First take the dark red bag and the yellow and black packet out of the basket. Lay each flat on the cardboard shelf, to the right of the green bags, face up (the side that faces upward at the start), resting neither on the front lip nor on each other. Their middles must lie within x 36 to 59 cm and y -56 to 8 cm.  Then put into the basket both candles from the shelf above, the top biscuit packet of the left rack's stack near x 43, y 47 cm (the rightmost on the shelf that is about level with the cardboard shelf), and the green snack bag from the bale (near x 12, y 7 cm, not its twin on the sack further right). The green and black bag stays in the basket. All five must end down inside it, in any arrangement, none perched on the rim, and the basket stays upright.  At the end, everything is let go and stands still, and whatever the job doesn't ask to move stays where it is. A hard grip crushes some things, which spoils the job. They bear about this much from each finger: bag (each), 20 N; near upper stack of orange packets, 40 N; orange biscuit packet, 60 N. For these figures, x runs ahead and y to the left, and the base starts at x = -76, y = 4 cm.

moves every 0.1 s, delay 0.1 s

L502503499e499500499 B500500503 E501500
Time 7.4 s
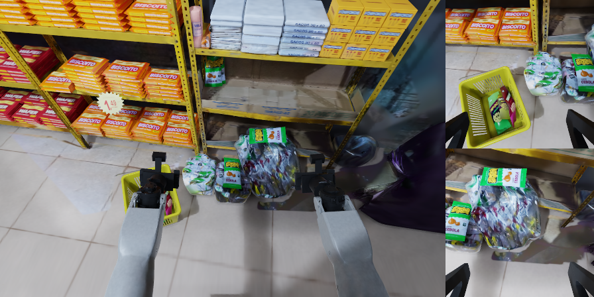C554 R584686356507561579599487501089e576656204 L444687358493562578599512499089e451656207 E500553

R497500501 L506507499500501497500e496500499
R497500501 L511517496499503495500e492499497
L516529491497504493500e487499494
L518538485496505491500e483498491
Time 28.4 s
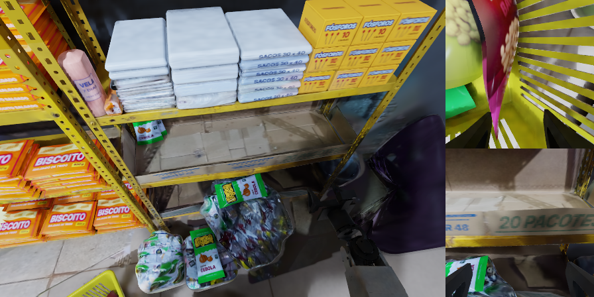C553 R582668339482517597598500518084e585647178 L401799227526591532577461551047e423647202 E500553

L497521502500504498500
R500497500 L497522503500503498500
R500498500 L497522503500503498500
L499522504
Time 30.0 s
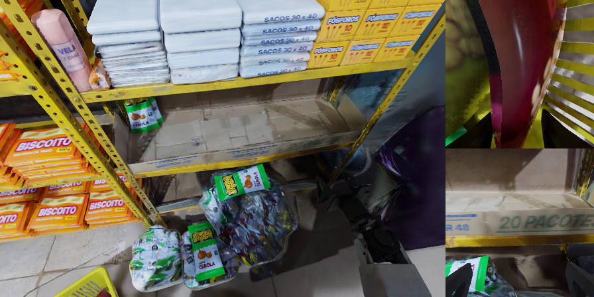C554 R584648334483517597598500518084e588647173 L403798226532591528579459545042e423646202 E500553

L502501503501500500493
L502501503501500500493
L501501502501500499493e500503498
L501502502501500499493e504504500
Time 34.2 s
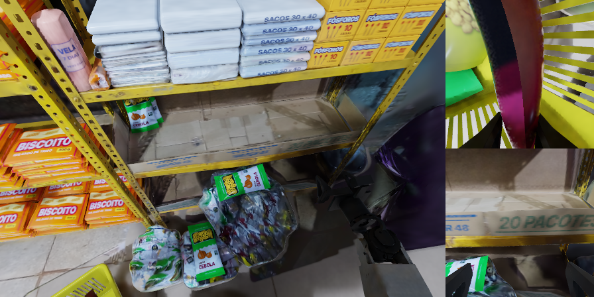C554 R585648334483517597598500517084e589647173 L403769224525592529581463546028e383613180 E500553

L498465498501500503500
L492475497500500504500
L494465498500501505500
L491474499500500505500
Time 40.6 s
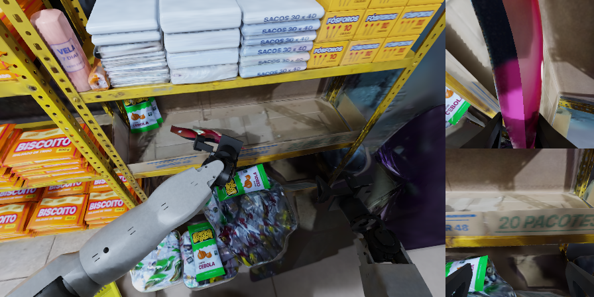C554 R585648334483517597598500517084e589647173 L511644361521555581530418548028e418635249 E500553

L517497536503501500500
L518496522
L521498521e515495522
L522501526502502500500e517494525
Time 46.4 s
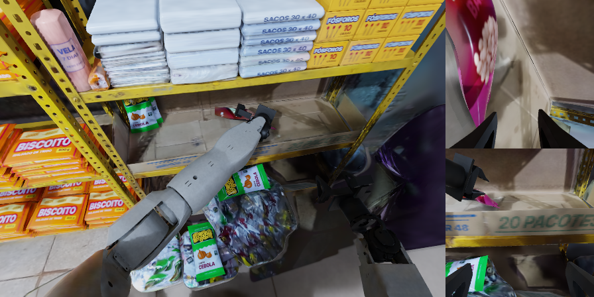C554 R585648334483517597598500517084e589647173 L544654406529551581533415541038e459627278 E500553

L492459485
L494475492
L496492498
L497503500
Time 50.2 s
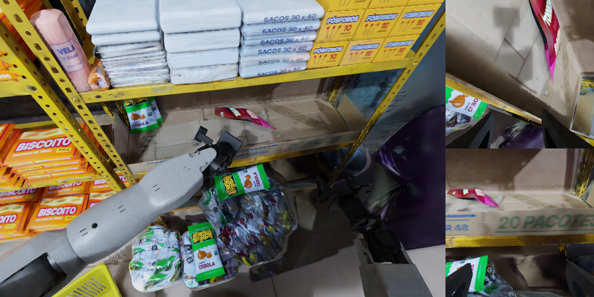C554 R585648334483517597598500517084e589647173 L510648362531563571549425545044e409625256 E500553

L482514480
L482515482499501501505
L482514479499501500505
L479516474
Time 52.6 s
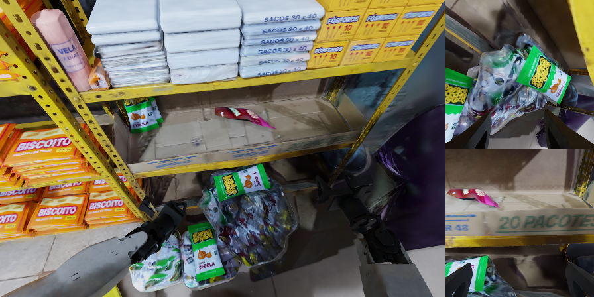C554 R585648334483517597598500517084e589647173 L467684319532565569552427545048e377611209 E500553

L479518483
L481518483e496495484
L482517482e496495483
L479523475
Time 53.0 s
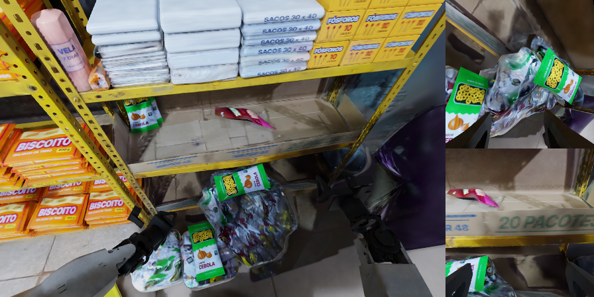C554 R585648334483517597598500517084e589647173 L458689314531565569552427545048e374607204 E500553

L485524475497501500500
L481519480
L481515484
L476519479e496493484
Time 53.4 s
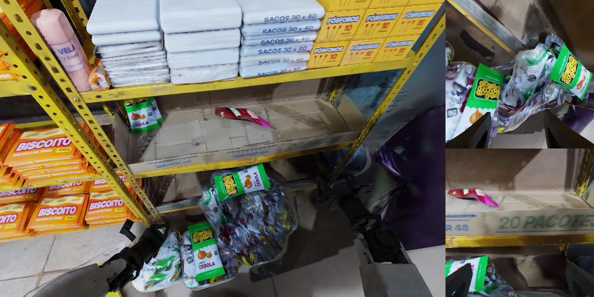C554 R585648334483517597598500517084e589647173 L452697305532565568552427545048e372603200 E500553

L482519481e499498485
L484520477
L483520476
L478521476499501500500
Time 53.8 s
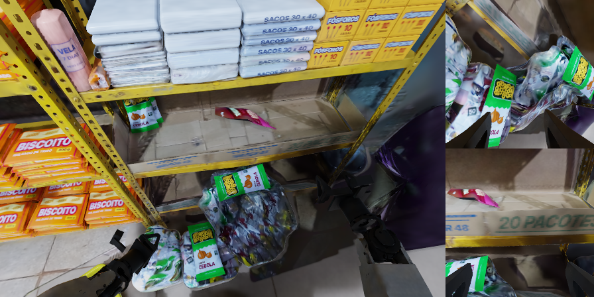C554 R585648334483517597598500517084e589647173 L444703299532565569552427545048e371601195 E500553

L481517482
L483516483e500499488
L482517480e501500486
L479522474
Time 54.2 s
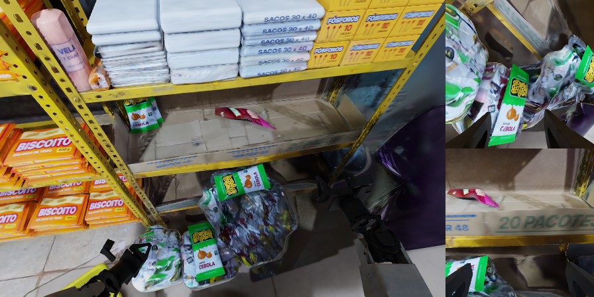C554 R585648334483517597598500517084e589647173 L434707293532564569553427543048e370597192 E500553

L486522475
L486517480
L482516483
L477519480500501500500
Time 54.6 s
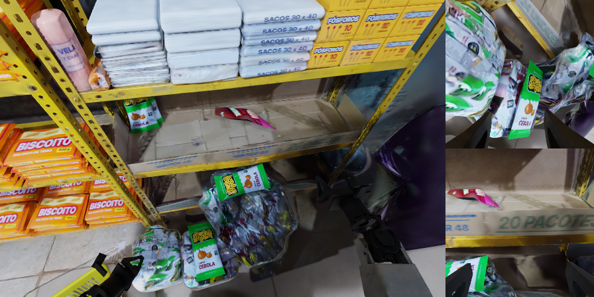C554 R585648334483517597598500517084e589647173 L429715284532566568553428545048e370597189 E500553

L482517482e503502489
L485517481e504504487
L483519479
L482524472498501499500
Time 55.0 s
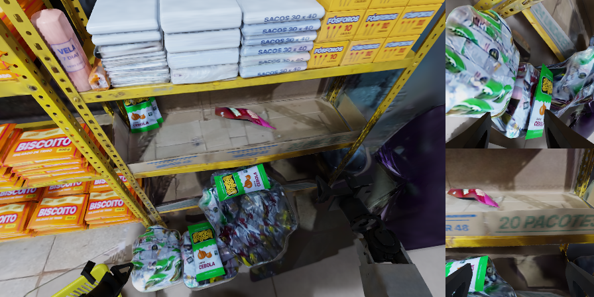C554 R585648334483517597598500517084e589647173 L420720279532566568554428544048e370596186 E500553

L486518480
L486516484499500501500
L484518482499501500500
L481522478
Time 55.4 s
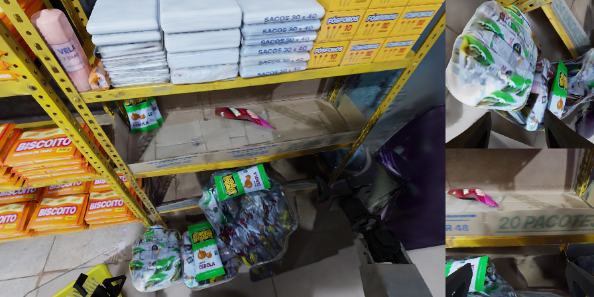C554 R585648334483517597598500517084e589647173 L413727270533568566555430545048e371597184 E500553

L485517484e506508491
L487517484499500501500e507509491
L487520480499501501500
L482525475498501501500
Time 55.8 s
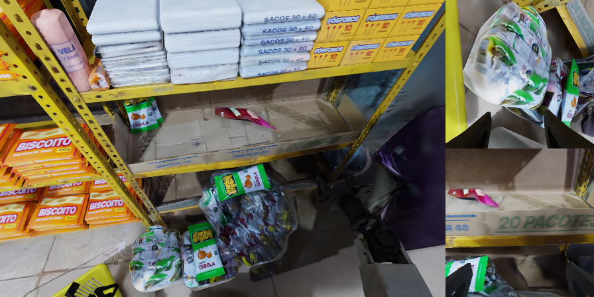C554 R585648334483517597598500517084e589647173 L406733264533569565557431545048e373599182 E500553

L486518485
L488517487498501501500
L487519486
L482523483498501501500
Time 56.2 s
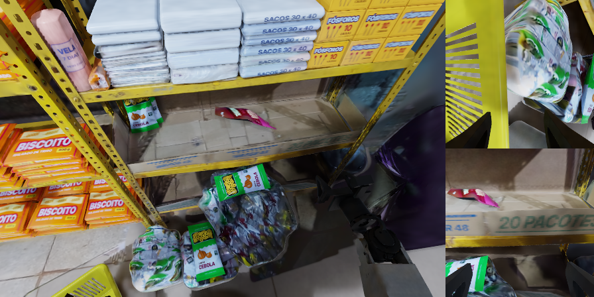C554 R585648334483517597598500517084e589647173 L399741256532572562559434546048e375601180 E500553

L487519485
L491519486498501502500
L488522484498502502500
L484526482497502502500
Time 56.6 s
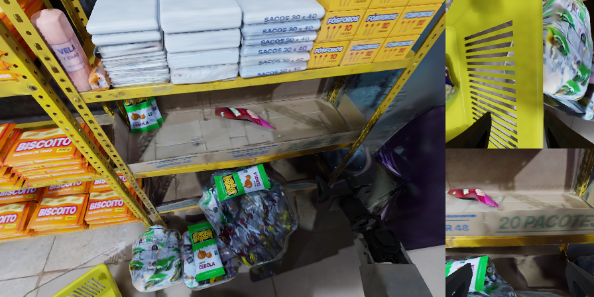C554 R585648334483517597598500517084e589647173 L392748249531575559562437547048e377605180 E500553

L489519488498501502500
L491520490497502502500
L490524487496503503500
L485529485496503504500
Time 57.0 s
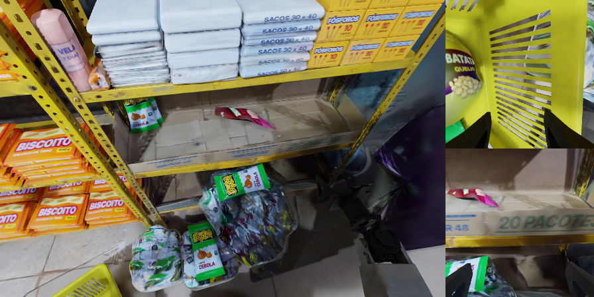C554 R585648334483517597598500517084e589647173 L386756242530579554567442547048e381610180 E500553

L492520490497501502500
L494521489497501502500
L492524488496503503500
L485530484495503504500
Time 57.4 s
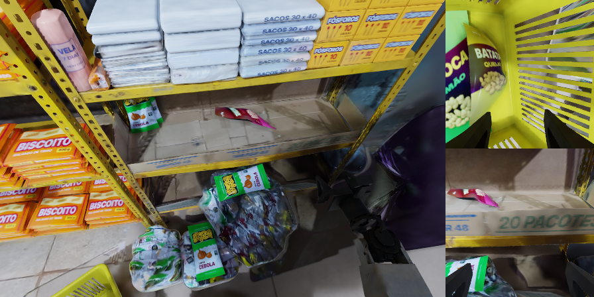C554 R585648334483517597598500517084e589647173 L379766235527584547572450548048e386617183 E500553

L493521491497502502500
L497521496498501502500
L500522497499501501500
L497523497498501502500
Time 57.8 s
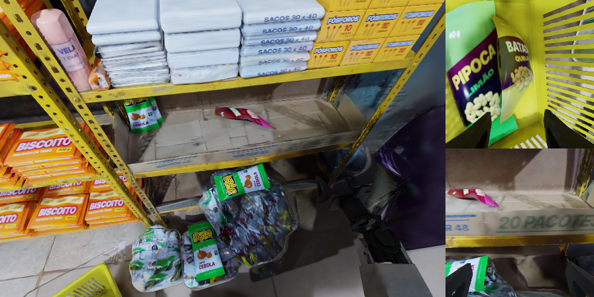C554 R584648334483517597598500517084e589647173 L375773231525587542575455548048e391623186 E500553

L502519498
L503513501
L504511503
L506511503
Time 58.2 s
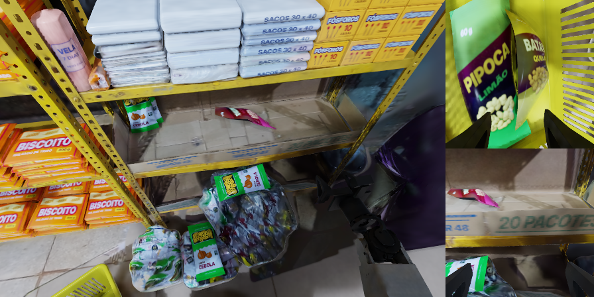C554 R584648334483517597598500517084e588647173 L374779229524588541577457548048e398630190 E500553

L505511504
L508511505
L508511505
L508510505
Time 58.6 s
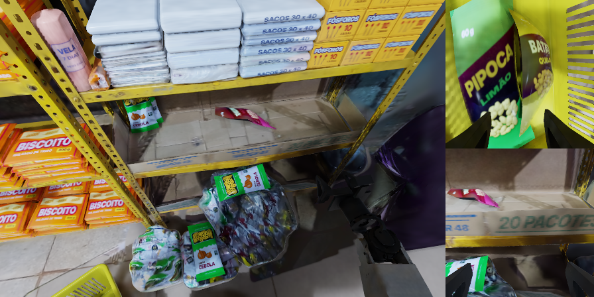C554 R584648334483517597598500517084e588647173 L374782229524588541577457548048e403635194 E500553

L506509504
L506506504
L505504503
L506503503
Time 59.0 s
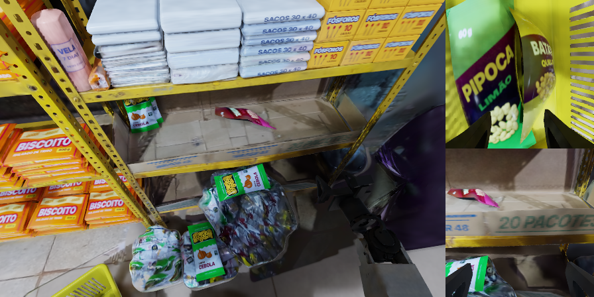C554 R584648334483517597598500517084e588647173 L374784230524588541577457548048e408639198 E500553

L504502501
L504502501
L504502500
L503502500
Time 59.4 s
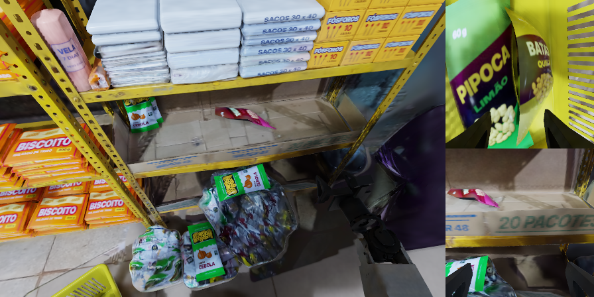C554 R584648334483517597598500517084e588647173 L375784231524588541576457548048e409639198 E500553

L501502500
hold
hold
hold
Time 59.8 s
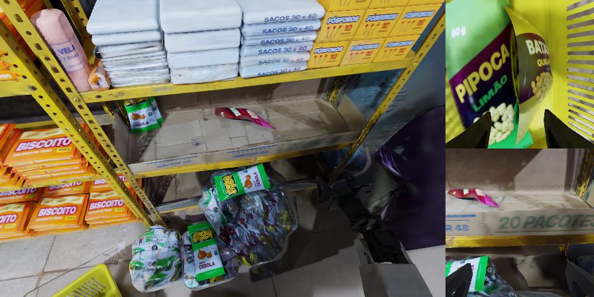C554 R584648334483517597598500517084e589647173 L375784231525588541576456548048e409639198 E500553

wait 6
L505505503501500497500
L509508506503500494500
R500502500 L509512508504499494500
R500504500 L508515507503499495500
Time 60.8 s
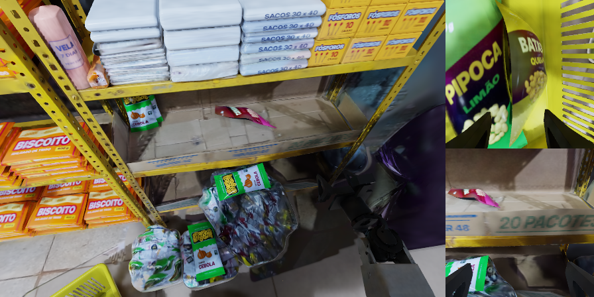C554 R584646334483517597598500518084e589647173 L378784232529586543574451546048e409640199 E500553

R500504500 L507516507
L505516507
R500498500 L506517511
R500497500 L510516513
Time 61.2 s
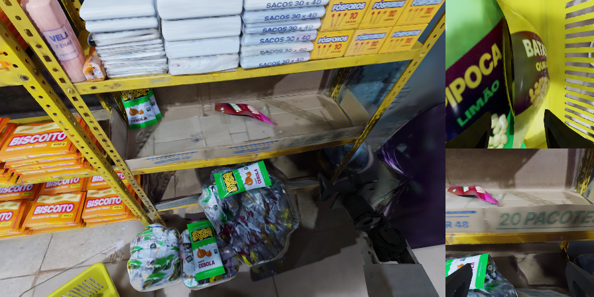C553 R583643335483517597599500517084e586647174 L377783236531584544572449546048e410641204 E500553

L506516508
L504516506
L503511503
L503507501
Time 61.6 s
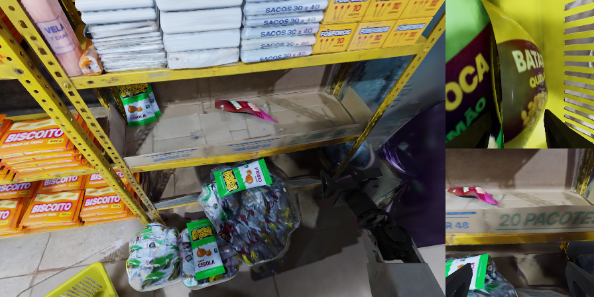C553 R584639336483517597599500517084e588647175 L380784240532583545572448546048e412642205 E500553

L502503501501500500495
L501503501500500500495
L502503500500500500494
L503503502500500500494
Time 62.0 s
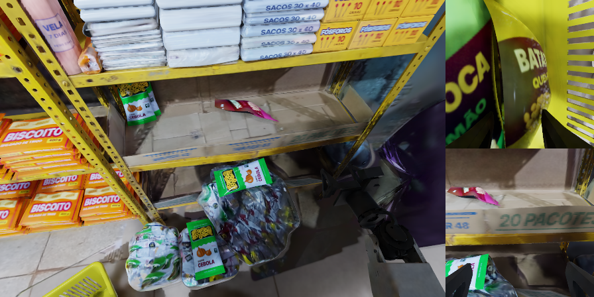C553 R584638336483517597599500517084e588647176 L380784240532584545572448546043e412642205 E500553

L501502500500500500494
L499501500500500500494
L497501498500500501494
L498502499500500501494
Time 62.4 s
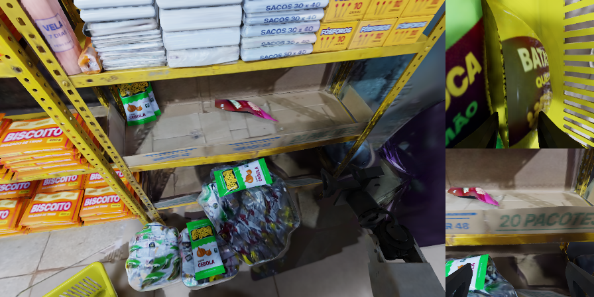C553 R584638336483517597599500517084e588647176 L382785241532583545572447546034e412642205 E500553

L499502499500500500494e502503502
L499501500500500500494
L499502501500500501494
L501502502500500500494e502503501
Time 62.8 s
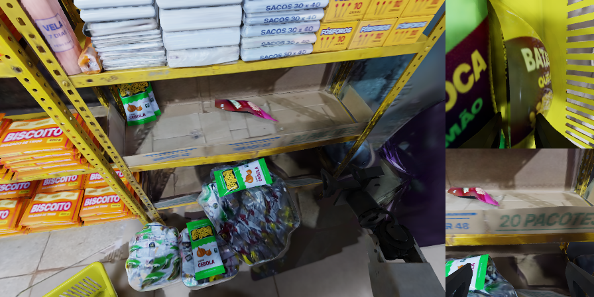C553 R584638336483517597599500517084e588647176 L381784240532583545572448546028e411642205 E500553

L500502500500500500494e504504503
L502502499500500500494
L502502499500500500507
Le503503503
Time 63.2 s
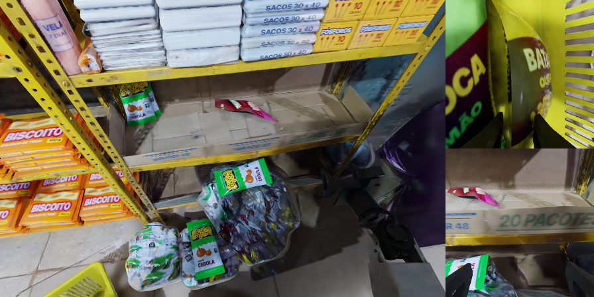C553 R584638336483517597599500517084e588647176 L381784240532583545572448546026e410641204 E500553

L499497499e487493490
L501493497e473484479
L500486495
L493480499
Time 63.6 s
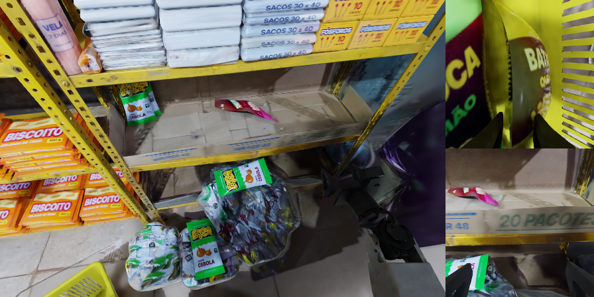C553 R584638336483517597599500517084e588647176 L383783240532584545572448547026e405637198 E500553

L489474500500501502500
L487471499499502504500
L488466498499502506500
L489465499498502508500
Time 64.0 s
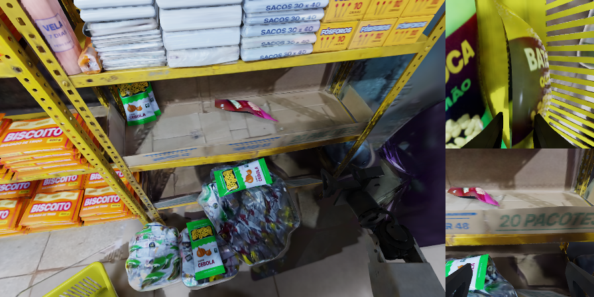C553 R584638336483517597599500517084e588647176 L383775238529585543573451548026e392626189 E500553

L493476501500503505500
L493488504501503502500
L494497508
L498498510
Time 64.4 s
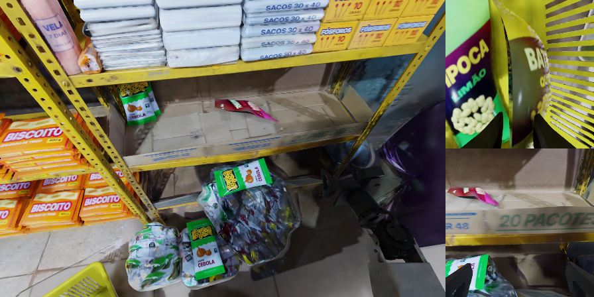C553 R584638336483517597599500517084e588647176 L380768235525588541576456548026e383616185 E500553

L498498510
L498498510
L498499507
L498500503
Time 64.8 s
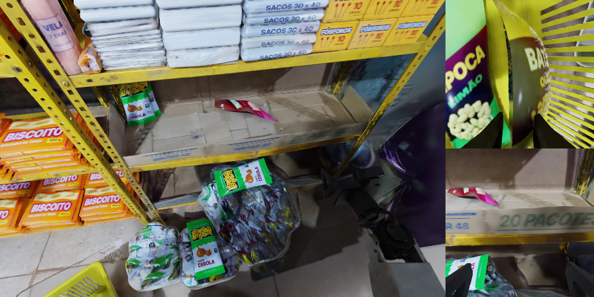C553 R584638336483517597599500517084e588647176 L380767237525587542576456548026e383616185 E500553

L498500502
L499501502
hold
hold
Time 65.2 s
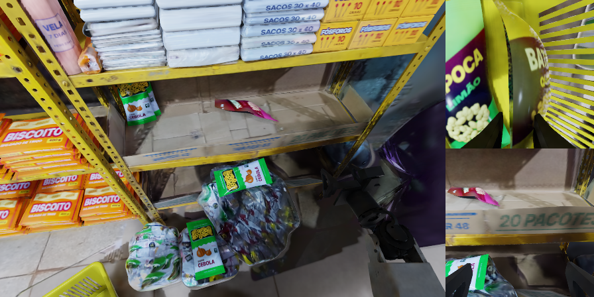C553 R584638336483517597599500517084e588647176 L380767238525587542576456547026e382615185 E500553

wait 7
L499484497499500502500
L500481496499500503500
L498468492498501504500
L492477491498500504500
L497468492499501503500
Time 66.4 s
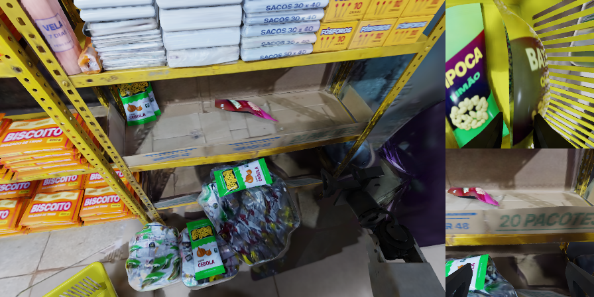C553 R584638336483517597599500517084e588647176 L381759237521589541578460548026e377607183 E500553

L496476494498501504500
L503469493498502503500
L498475493498500504500
L499464491498501504500
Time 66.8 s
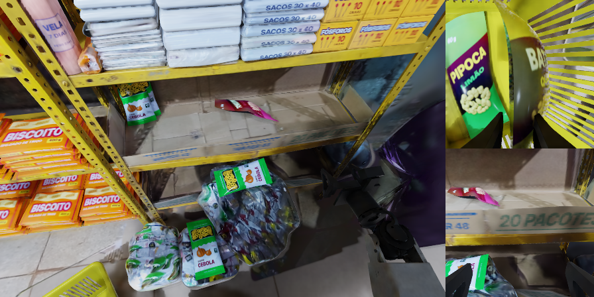C553 R584638336483517597599500517084e588647176 L380747236517590539580464548026e369594184 E500553

L498455489497501506500
L500446489497502507500e471436537
L497442489496502508500e473432548
L503437498499501507500e477432554
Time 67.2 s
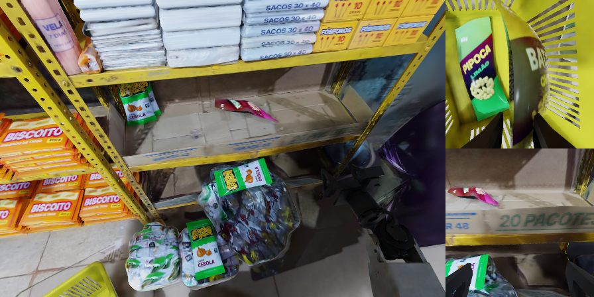C553 R584638336483517597599500517084e588647176 L380733233511592537582471549026e361578191 E500553

L510431507502500506500e482431558
L521431521507498502500e487439552
L530432536512497498500e491448544
L537437547516497496500e495460534
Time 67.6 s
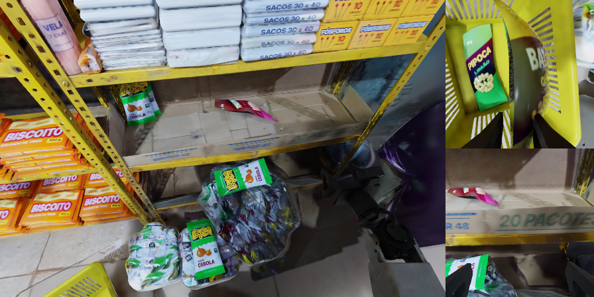C553 R584638336483517597599500517084e588647176 L385714236507591541582471549026e356560204 E500553

L540445550518497494500e498472523
L537458543516498493500
L532467535514497494500
L532467534513497494500
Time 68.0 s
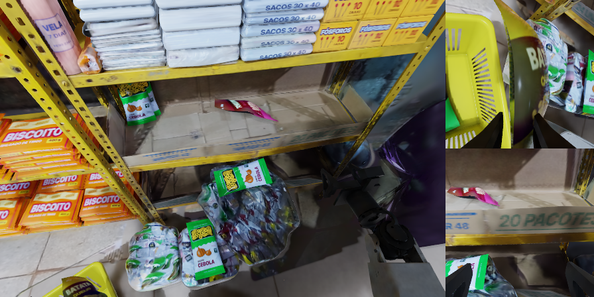C553 R584638336483517597599500517084e588647176 L398696253511579561578455544026e355551212 E500553

L535466535514497493500
L533465539514497494500
L533465539514497494500
L535466538513498494500
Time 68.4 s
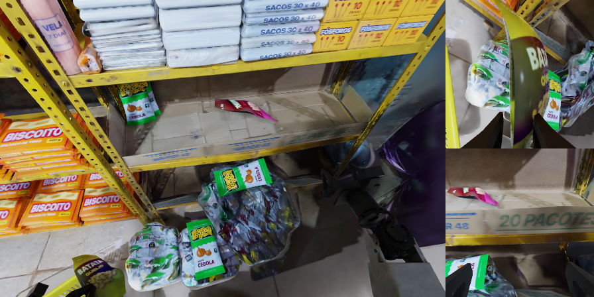C553 R584638336483517597599500517084e588647176 L411682267515565575572441537026e355551213 E500553

L535467537512498494500
L537469537511497493500e501519489
L537470537511497493500e501523489
L536471539510497493500e502525490
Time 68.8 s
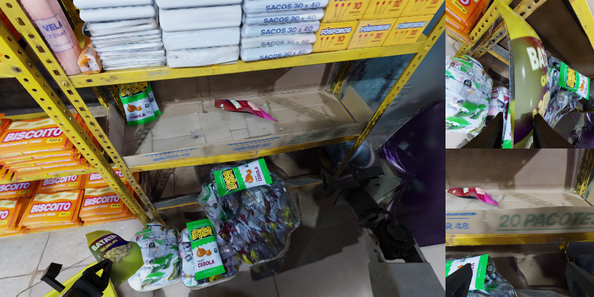C553 R584638336483517597599500517084e588647176 L423671279517553583566432530026e355554211 E500553

L537468543511498493500e502526493
L534470538509499493500
L520483522505499496500
L517489516503499497500
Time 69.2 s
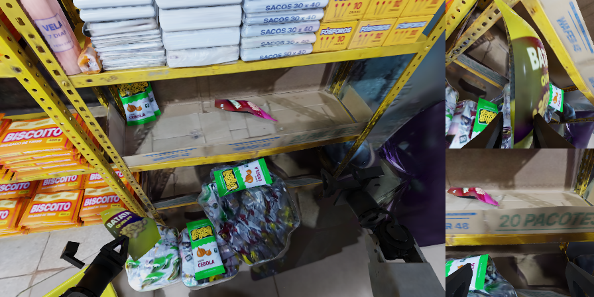C553 R584638336483517597599500517084e588647176 L435660294518541589560423523026e356562209 E500553

L520489518502499496500
L526483525504500494500
L521485519504500496500
L518489517502500497500
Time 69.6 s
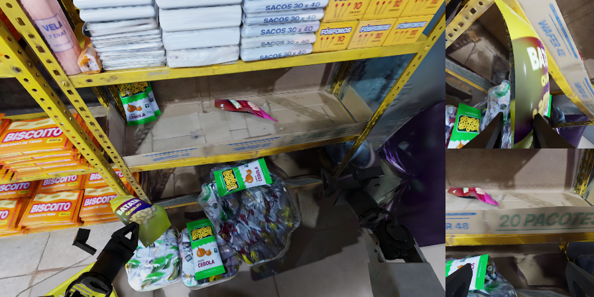C553 R584638336483517597599500517084e588647176 L442655301519537591556420521026e357568208 E500553

L521488520501500496500
L525484525502500494500
L521485520503500495500e508530492
L520489518501500496500e510532491
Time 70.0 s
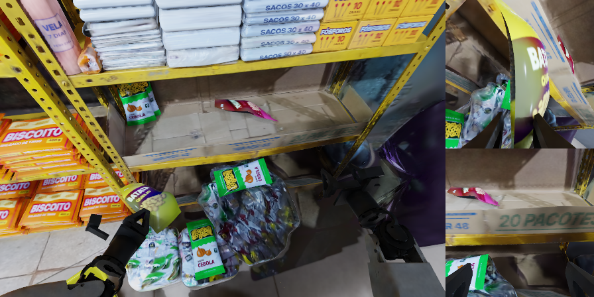C553 R584638336483517597599500517084e588647176 L449650309521534592552417519026e359577207 E500553

L523494516499500496500
L529493518499501494500
L521490516501500495500
L518486521501500496500
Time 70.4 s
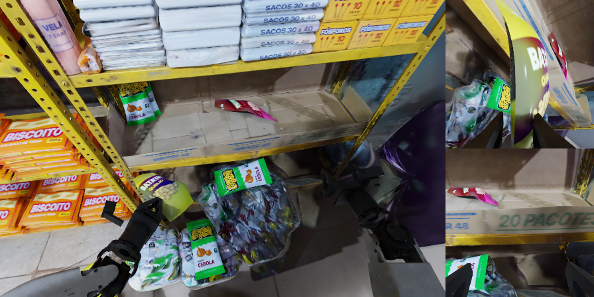C553 R584638336483517597599500517084e588647176 L458647316523535591548415520026e363589206 E500553

L521488523499501496500
L527486528499502495500e519540509
L520488521500501495500e516532506
L519491520499500495500
